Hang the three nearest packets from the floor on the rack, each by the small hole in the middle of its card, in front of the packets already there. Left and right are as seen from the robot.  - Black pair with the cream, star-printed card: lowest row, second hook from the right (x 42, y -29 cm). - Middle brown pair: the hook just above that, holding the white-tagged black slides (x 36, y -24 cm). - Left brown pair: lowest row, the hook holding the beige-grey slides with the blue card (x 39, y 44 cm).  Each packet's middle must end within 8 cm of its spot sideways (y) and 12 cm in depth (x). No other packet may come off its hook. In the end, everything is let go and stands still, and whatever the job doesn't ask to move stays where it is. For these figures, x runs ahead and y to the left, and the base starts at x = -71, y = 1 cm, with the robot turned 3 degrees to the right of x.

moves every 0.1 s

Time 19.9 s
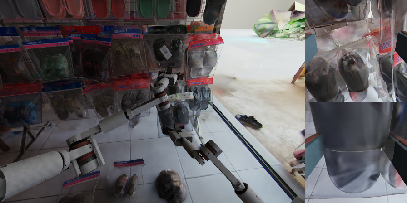C534 R526643397478532592598506522063e611650277 L532578442532514594595500467079e436599325 E500534

R490455582e484457572
R492450572e486455562
R495455555501501501490e489460547
R497469533e493474528
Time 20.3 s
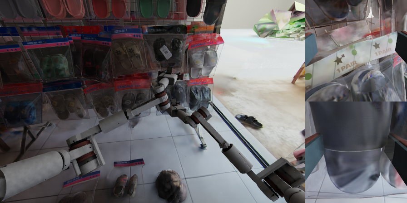C534 R523623429478531593598506521063e605632304 L532578442532514594595500467079e436599325 E500534

R499488513e497490510
R500497502
hold
hold
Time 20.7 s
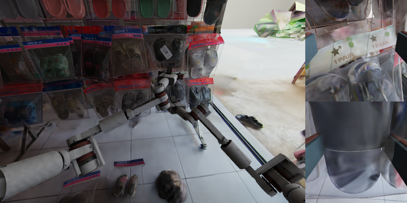C534 R523622430478531593598506521063e605630306 L532578442532514594595500467079e436599325 E500534

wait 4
R501503508e499498502
R504508522e499495505
R505509523e499494506
R503504511e500497503
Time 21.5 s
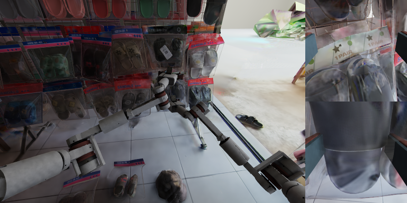C534 R524624437478531592598506521063e604628307 L532578442532514594595500467079e436599325 E500534

R501500502
hold
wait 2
R501501502
R502502504
